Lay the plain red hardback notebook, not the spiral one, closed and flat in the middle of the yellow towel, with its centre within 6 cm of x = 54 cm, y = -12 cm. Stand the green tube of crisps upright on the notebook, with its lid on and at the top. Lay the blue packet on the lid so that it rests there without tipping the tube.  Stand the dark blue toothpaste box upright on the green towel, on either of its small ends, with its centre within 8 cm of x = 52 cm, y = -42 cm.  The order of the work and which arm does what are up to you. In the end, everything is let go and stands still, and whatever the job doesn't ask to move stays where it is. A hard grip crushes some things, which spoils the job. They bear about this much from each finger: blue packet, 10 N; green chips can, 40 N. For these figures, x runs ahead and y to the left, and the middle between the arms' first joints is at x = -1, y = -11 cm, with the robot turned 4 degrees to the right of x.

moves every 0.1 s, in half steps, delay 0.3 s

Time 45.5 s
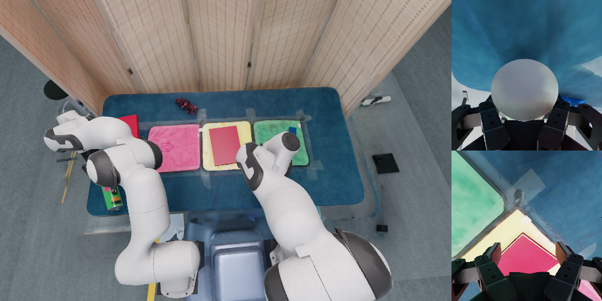C567 R532742338478596516437499422072e542616232 L352760325530573439590500543058e422660307

L513466477492502498490
L513468477492502498490
L513468479492504498490
L513468479492504498490
L511470483494502498490
L509478489
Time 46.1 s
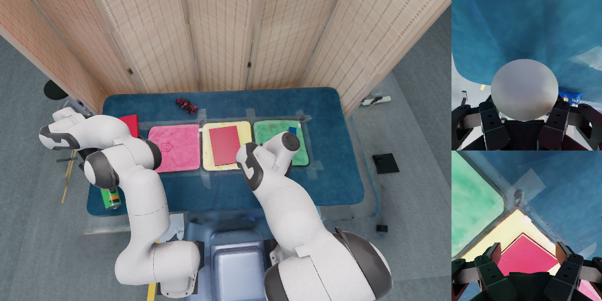C567 R532742338478596516437499422072e542616232 L353756325530573439590499543058e423657306

L506486492
L502496496
hold
L498504500
L498504502
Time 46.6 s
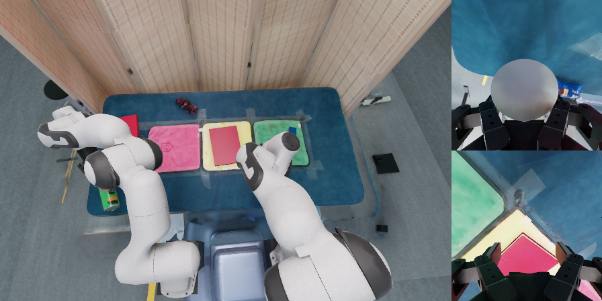C567 R532742338478596516437499422072e542616232 L354752323530571436590500543058e424655305

L498504502
L496504504
L496504504
L496504504
L496504504
L496504504
L496504504
L496504504
L496504504
L496504504
L496504502
L498504502
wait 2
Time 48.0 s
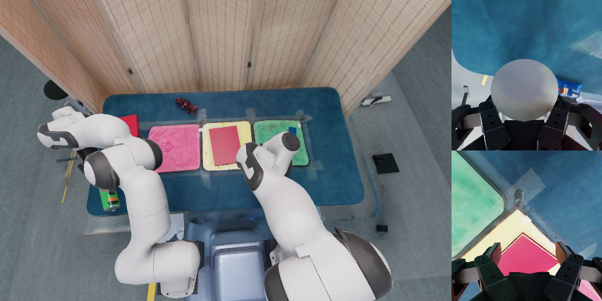C567 R532742338478596516437499422072e542616232 L354752323530571436591499542058e424654305

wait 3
L510494505504502498490
L522490507508506498490
L551476517516512493490
L581462527525518491490
L618446535535524486490
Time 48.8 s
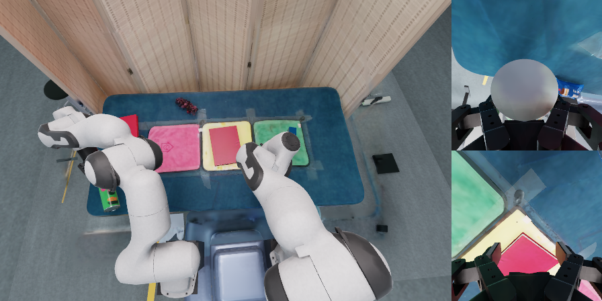C567 R532742338478596516437499422072e542616232 L354752323530571436591499542058e425654305

L646436537543530483490
L664432534549532479490
L673434529551534477490
L677438523552534475490
L675444519550536475490
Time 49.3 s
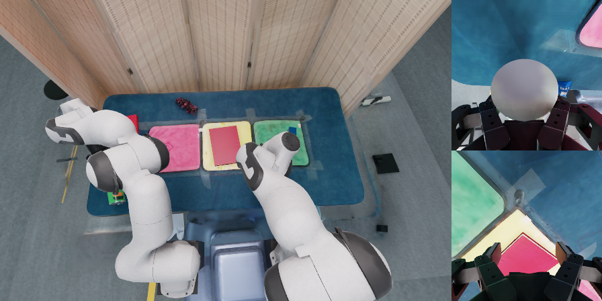C567 R532742338478596516437499422072e542616232 L366746332525579443596489527058e432644300

L675450517550536475490
L673454519550538475490
L673458519552538475490
L673460521552538475490
L675462521552538475490
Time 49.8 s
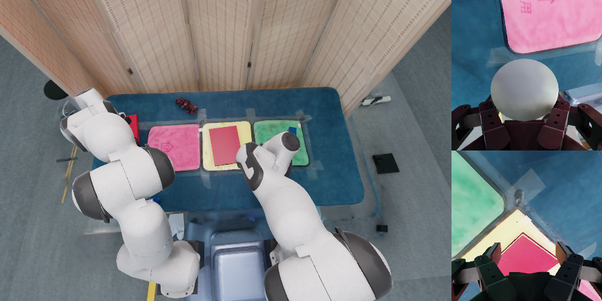C567 R532742338478596516437499422072e542616232 L394736343525589463596473499058e441624280

L677464523552536473490
L679468525552536471490
L679472525552534471490
L675478527550534471490
L675480527550536473490
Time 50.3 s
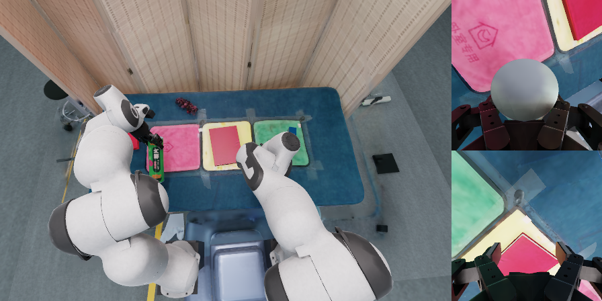C567 R532742338478596516437499422072e542616232 L422728352529594484588467465058e441615262

L671484526550536473490
L671486528550536473490
L667490528548536475490
L663492528548536475490
L660496530547534477490
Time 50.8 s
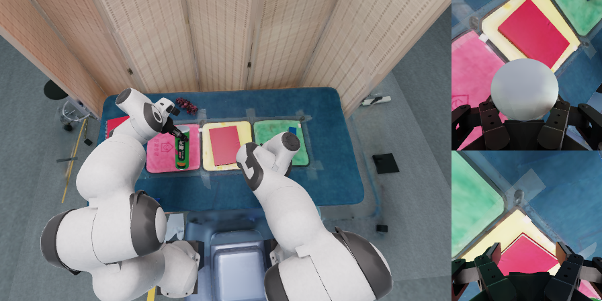C567 R532742338478596516437499422072e542616233 L452724362542591504570471435058e441613254

L658502534547534477490
L644518535543532481490
L630530536539528482490
L600544532531522488490
L574556531525514491490
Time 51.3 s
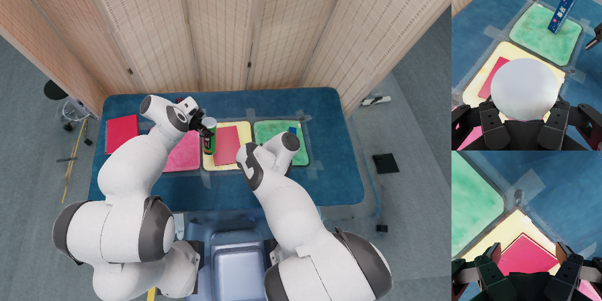C567 R532742338478596516437499422072e542616233 L483720369559579518547485413058e446613255

L543562521514506497490
L521562513508502498490
L509552509
L506538504
L506526502
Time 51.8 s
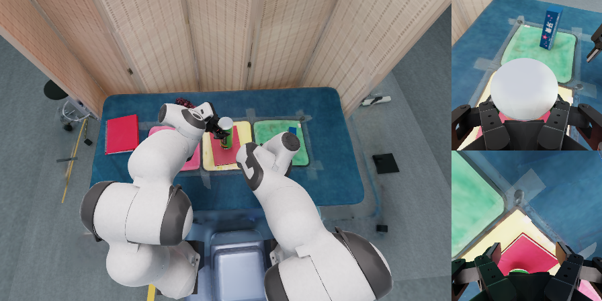C567 R532742338478596516437499422072e542616233 L499727374567571522533498406059e454616264

L506516502
L506510500500494498490
L506506498500494498490
L506506498
L506508498
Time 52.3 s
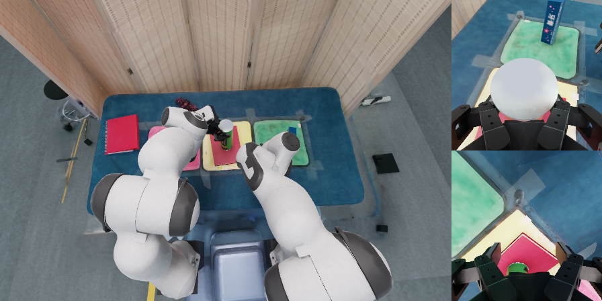C567 R532742338478596516437499422072e542616233 L499733375567571522532499405059e456618268

L506508498
L504508496
L502506496
L502506494
L500506492
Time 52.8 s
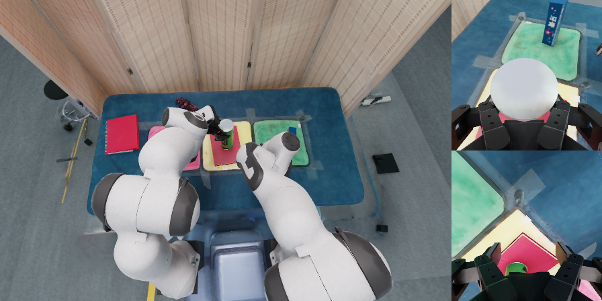C567 R532742338478596516437499422072e542616233 L500733375567570523533499406059e457618268

L500506492
L500506492
L500506492500500502526
L500506492500500502526
L500506492500500502525
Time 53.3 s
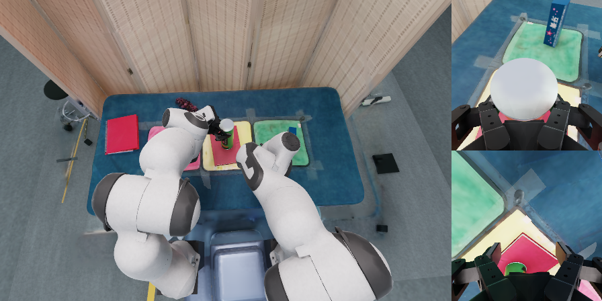C567 R532742338478596516437499422072e542616233 L500733376567570524534499406059e457618268

L498502496500500500517
L498496500500500500507
L496494502
L496494502
L498494502
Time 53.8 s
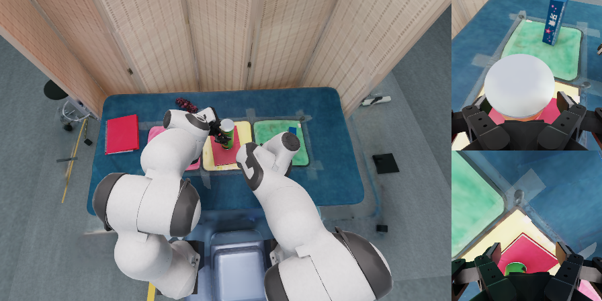C567 R532742338478596516437499422072e542616233 L500735374567571524534499406085e457618268

L498494502
L498494502
L498494502
L498494502
L498494502
L500496500
L498496500
L494494498
L482484493
L473472488
L457452479
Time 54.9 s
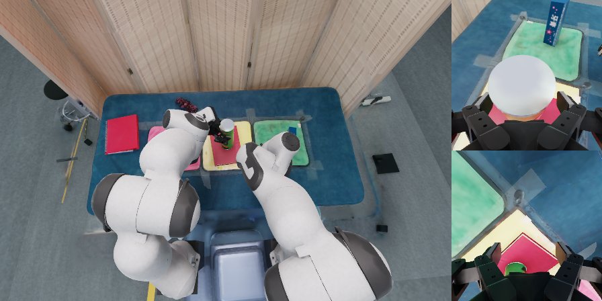C567 R532742338478596516437499422072e542616233 L500734375567570524534500406085e456618267

L446436471
L438422458
L435416448494504498500
L426434429494506498477
L417454413494508500477
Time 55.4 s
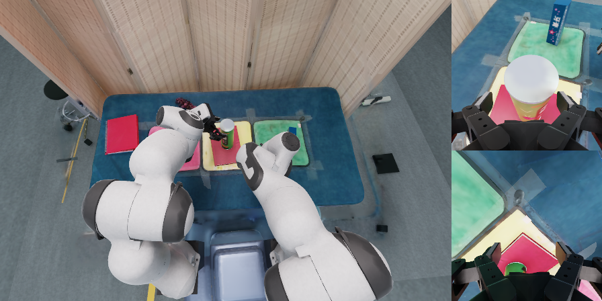C567 R532742338478596516437499422072e542616233 L493727376565571526535502406085e453616263

L404496392492512502482
L393530375492514504491
L386554365492516506500
L384566361496518506500
L386566361496520506500
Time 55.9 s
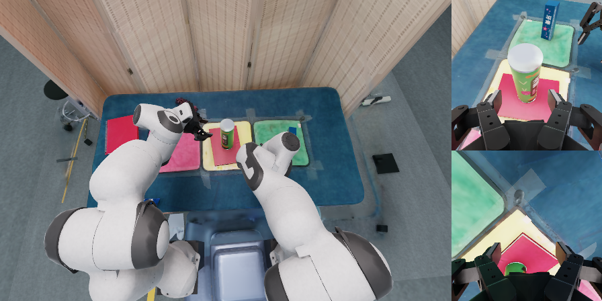C567 R532742338478596516437499422072e542616233 L477718367565572524532502405062e442613250

L388564363498522506500
L388562365498522506500
L388560367498520506500
L390562369498520506500
L390562371498520506500
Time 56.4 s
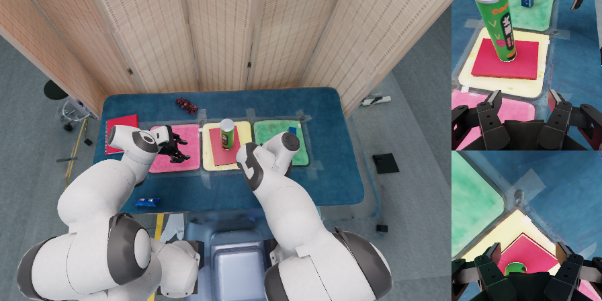C567 R532742338478596516437499422072e542616233 L452730345562577516524501403062e435612241

L390562373498520506500
L390562373498520506500
L387564375498522506500
L385570375496522508500
L395568385494520508500
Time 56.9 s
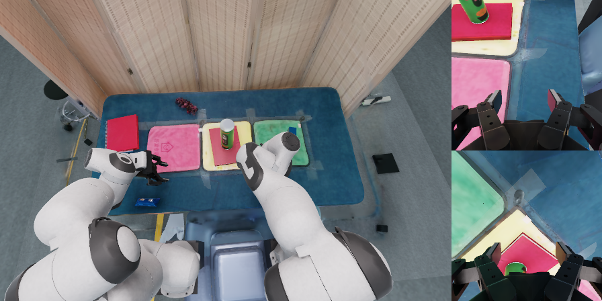C567 R532742338478596516437499422072e542616233 L429743323558581510514502401062e431612237

L404564394492520507500
L429552418492516506500
L446540439492514504500
L466526464492512502500
L479516479492510502500
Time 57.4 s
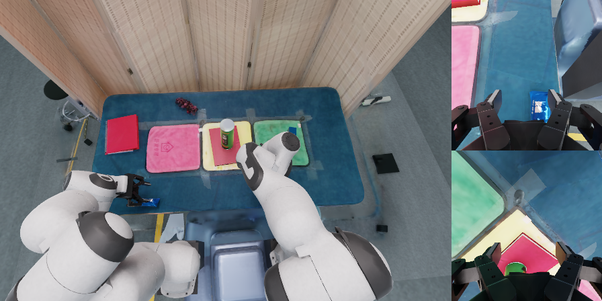C567 R532742338478596516437499422072e542616233 L408753303554584506505504400062e430613239

L489508487492508500500
L493506490494506500500
L497504490494506498500
L499504490494506498500
L499502490494504498500
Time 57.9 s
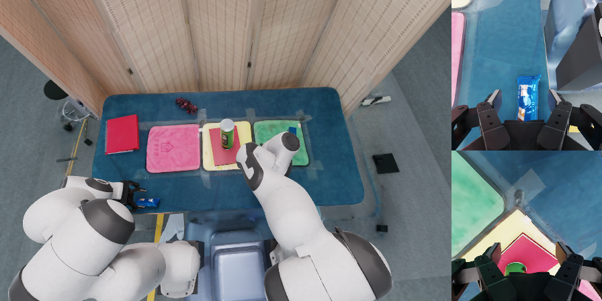C567 R532742338478596516437499422072e542616233 L403757298552585504502503400062e429613245

L498502492
L498500496
hold
hold
hold
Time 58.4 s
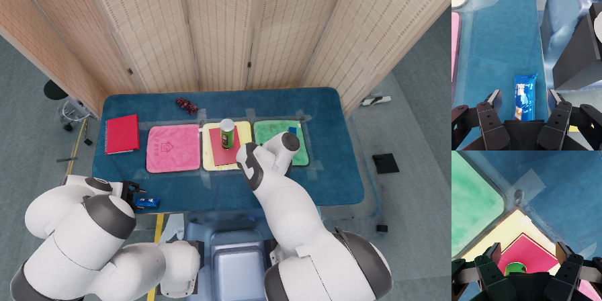C567 R532742338478596516437499422072e542616233 L403757297553585501500501400062e429613247

hold
L502506502
L504512502502502500500
L504530504
L504546506
L504562508500502500500
L500576508
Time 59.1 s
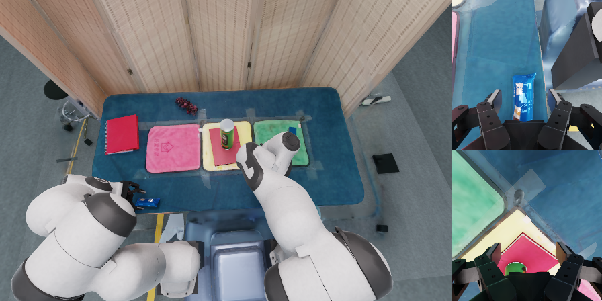C567 R532742338478596516437499422072e542616233 L402758296553585499499500400062e429614249

L496578508
L490576507498500506500
L486564505500500506500
L484554505502498506500
L484540505502496506500
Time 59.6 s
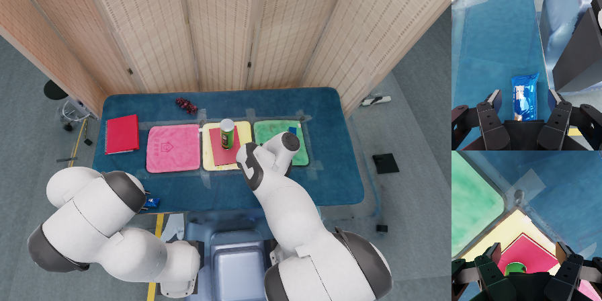C567 R532742338478596516437499422072e542616233 L405766297556583498496501400062e430617262

L484530505504494506500
L486520507504494506500
L488514507504494506500
L488512507504494506500
L490510507504494506500
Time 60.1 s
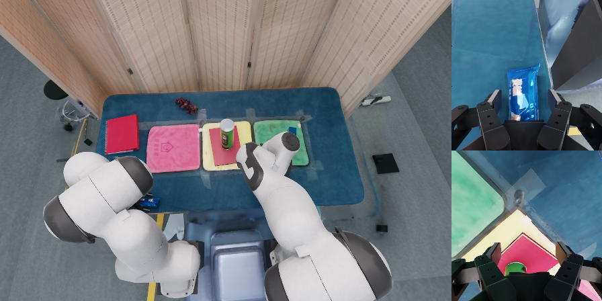C567 R532742338478596516437499422072e542616233 L405773296556583496495499400062e431621273

L490510507504494506471
L494508506504496504471
L496506502502498504476
L500504500500500502485
L502502498500500500495
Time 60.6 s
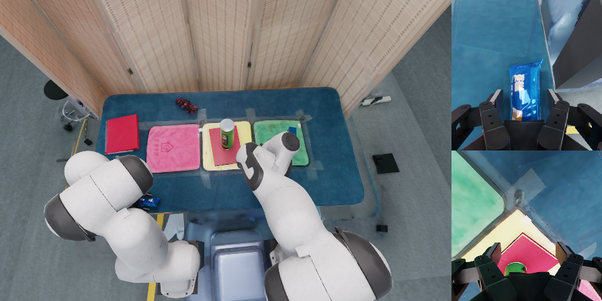C567 R532742338478596516437499422072e542616233 L403774297554584498496500400053e430622274

hold
hold
hold
hold
hold
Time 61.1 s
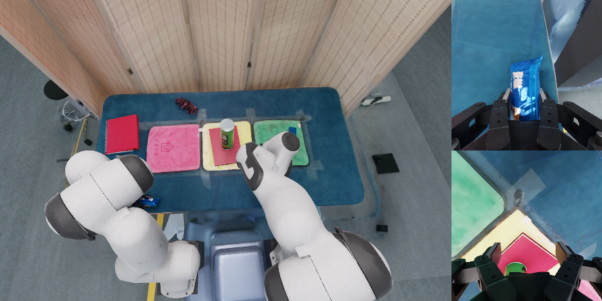C567 R532742338478596516437499422072e542616233 L403775298553585499497501400033e430622274

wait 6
L500492500
L500486500
L500466500
L500448500
L500420500
L504398502
L512394505
L520396505504496496500
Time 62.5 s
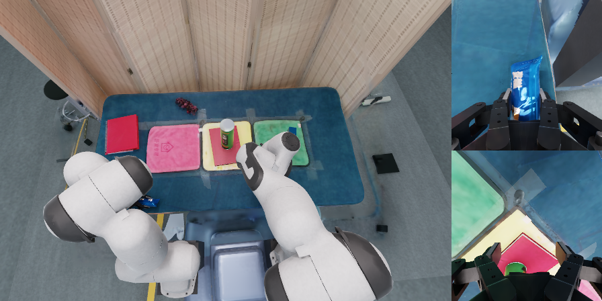C567 R532742338478596516437499422072e542616233 L402773297553585498496500400033e430621271

L524416501504496494500
L524434499502496494500
L522454495500498494500
L516470493
L513480491496500496500
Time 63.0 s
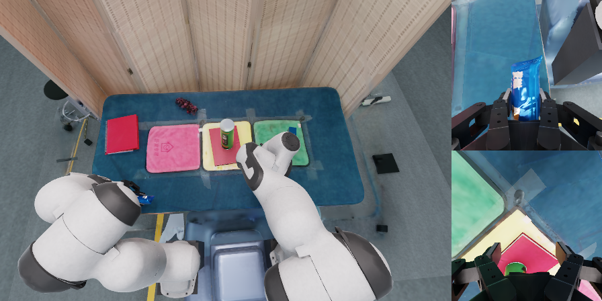C567 R532742338478596516437499422072e542616233 L401760298551586499496501400033e430614253

L511484489494500496500
L509484489494500496500
L509484489494500496500
L506484494
L504488498
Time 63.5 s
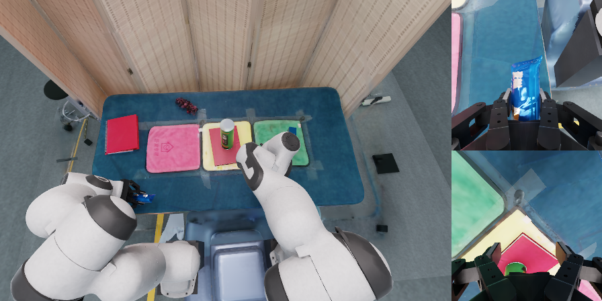C567 R532742338478596516437499422072e542616233 L402757298552586500497502400033e430613246

L502492502
L502498502
hold
hold
hold
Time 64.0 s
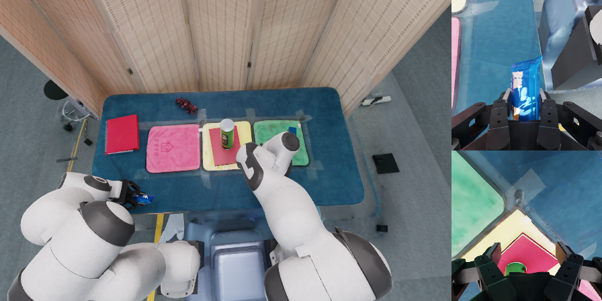C567 R532742338478596516437499422072e542616233 L403755297553585499497501400033e429613243

L498504498
L498504498
L498504498
L498504498
L498504498
L498504498
L498504498
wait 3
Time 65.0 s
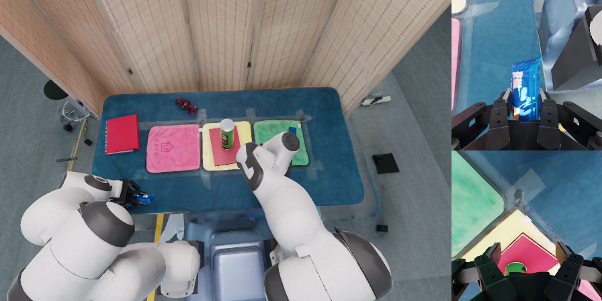C567 R532742338478596516437499422072e542616233 L403755297554584499497501400033e429613243

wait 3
L507494510
L515488517
L540472536
L563456556
L590436576
L609422585
L621412588
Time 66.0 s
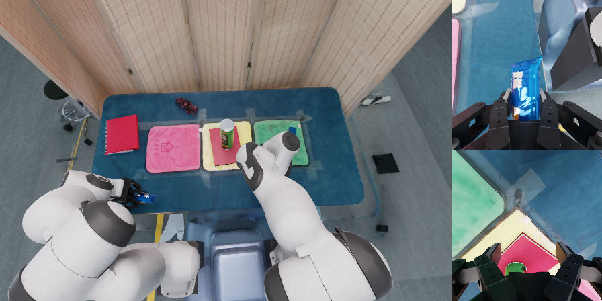C567 R532742338478596516437499422072e542616233 L405754299553585498497499400033e430613243

L623408584
L623406582
L621404584504496496500
L621404588504496494500
L621404590502496494500
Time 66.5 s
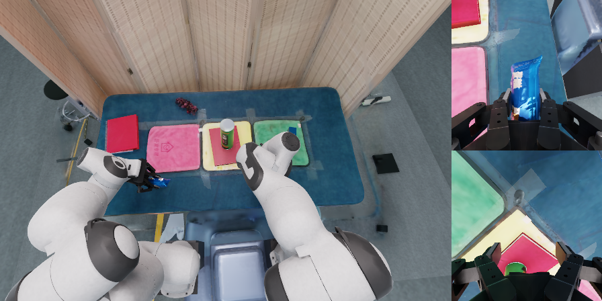C567 R532742338478596516437499422072e542616233 L424743315552586497495499400033e432612235

L621406592500496494500
L621408592500496496500
L621412594500496496500
L619416593498496496500
L618426597498496496500
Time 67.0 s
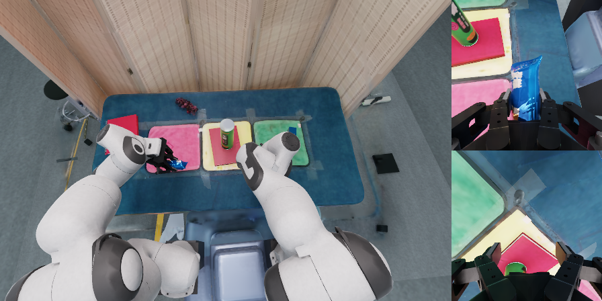C567 R532742338478596516437499422072e542616233 L445728331552586498495501400033e434612232

L618434599496496496500
L620444604496498496500
L624450608494498496500
L625460612494498496500
L627468614494498498500
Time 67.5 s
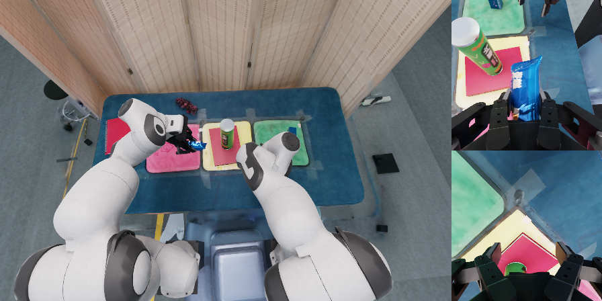C567 R532742338478596516437499422072e542616233 L467713347552585501496503400033e437612237

L622484610
L616496605
L591514588496498496500
L570528574496498496500
L543536553498496496500
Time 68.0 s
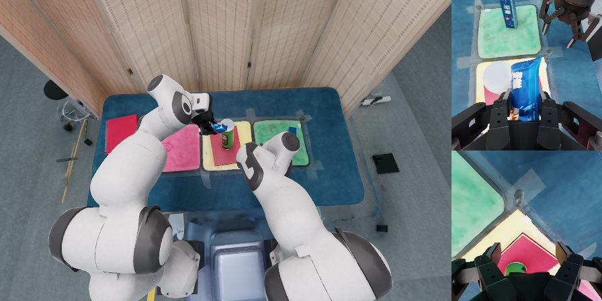C567 R532742338478596516437499422072e542616233 L489707364552586500496502400033e446613252

L524538538498496496500
L514528527500496496500
L509518523502496494500
L509506521504496494500
L509500521506498494500
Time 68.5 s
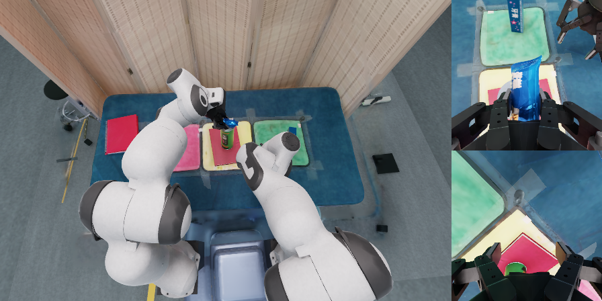C567 R532742338478596516437499422072e542616233 L499715372551586497496499400033e453616264

L507496518506498494500
L507494518506498494500
L507494516504498496500
L507494516504498496500
L507494516504498496500
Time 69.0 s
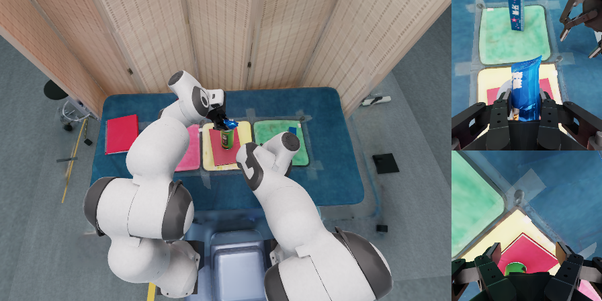C567 R532742338478596516437499422072e542616233 L500717373552586496496498400033e454617266

L507494514504498496500
L503496512
L502498508
L498500504
hold
hold
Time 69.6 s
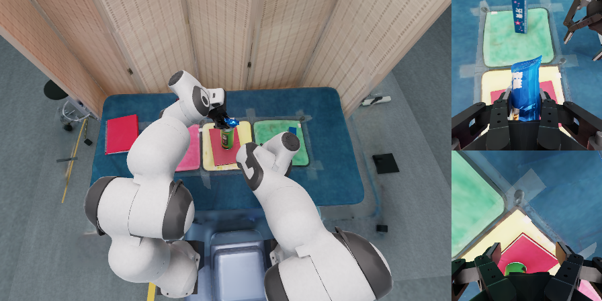C567 R532742338478596516437499422072e542616233 L501717375553585499497500400033e454617266

hold
hold
hold
L500498498500500500527
L500498498500500500527
L500498498500500500523
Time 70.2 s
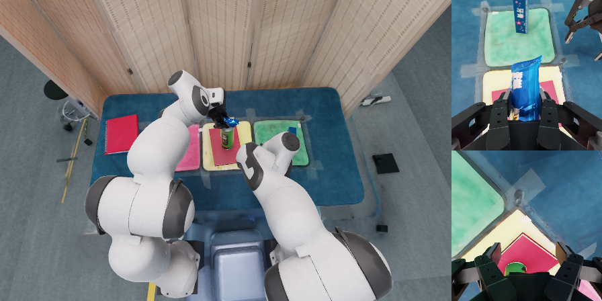C567 R532742338478596516437499422072e542616233 L500717375553585499497501400033e454617267

L500498498500500500514
L500498498500500500505
hold
hold
hold
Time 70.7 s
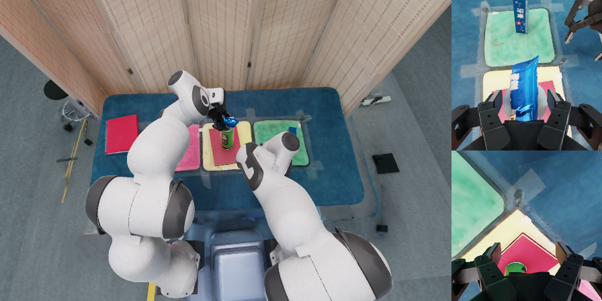C567 R532742338478596516437499422072e542616233 L501717375553585499497501400060e454617266

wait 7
L500496498
L500486498
L500476498
L500458498
L498444496
L498426492
L495412490
L491412489494500504500
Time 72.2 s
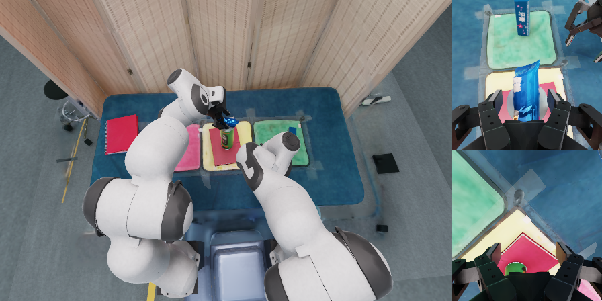C567 R532742338478596516437499422072e542616233 L501713376554584501497503400060e453617265

L489416489494500506500
L485436491494500506500
L485456491494500508500
L485480491494500508500
L486496493494500508500
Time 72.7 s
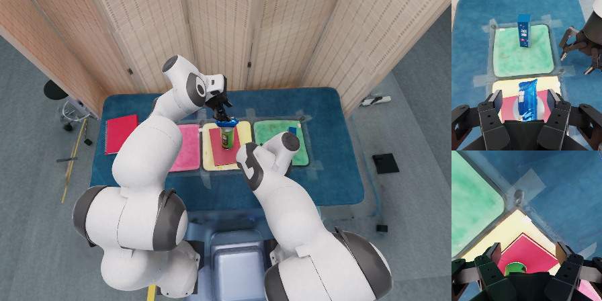C567 R532742338478596516437499422072e542616233 L502697376556583501497504400060e451615260

L486506493494500508500
L486508493494500508500
L486508493494500508500
L486508493494500506500
L490506495494500506500
